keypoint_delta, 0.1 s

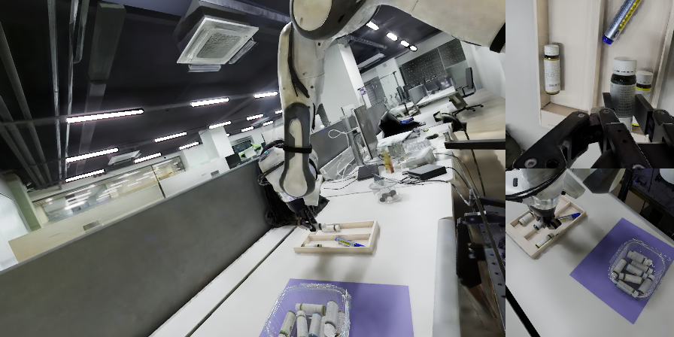R 110 336 771, 21 93 29, -56 36 -74, 23. Camera 434, -3 6 100, 92 38 0

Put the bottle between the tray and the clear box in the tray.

R497528546496507480521491515
